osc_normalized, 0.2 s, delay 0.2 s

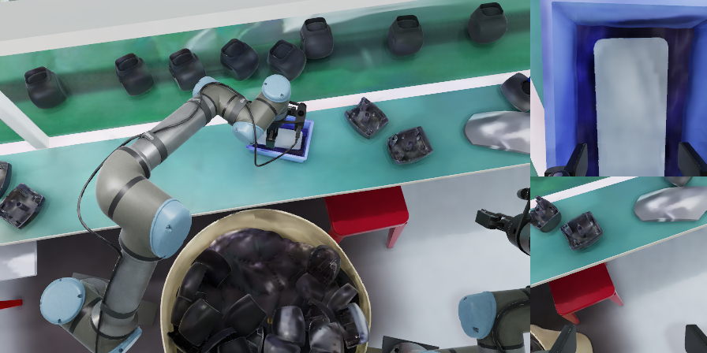R 375 -536 416, 46 0 -89, 0 -100 0, 87. L 630 41 64, 0 0 -100, -100 -3 0, 76. Camera 27 -50 1485, 30 6 -95, 19 -98 0

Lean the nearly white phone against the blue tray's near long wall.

[0.000, 0.000, 0.000, 0.000, 0.000, 0.000, -1.00, 0.000, -0.003, -0.021, 0.000, 0.000, 0.000, -0.75]
